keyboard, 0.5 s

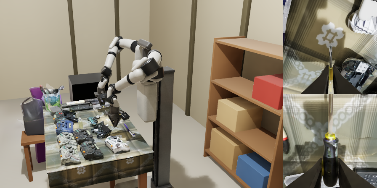R -290 767 1884, 1 100 0, -94 1 -33, 22. L -163 764 1524, -2 100 -1, -68 -2 -73, 6. Base. Camera 830, 0 34 94, 100 0 0

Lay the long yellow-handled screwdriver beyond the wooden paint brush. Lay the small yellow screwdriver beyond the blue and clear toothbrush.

R> d10 f37 w10 j1 x15 L> d14 f45 w5 e22 l1 x6
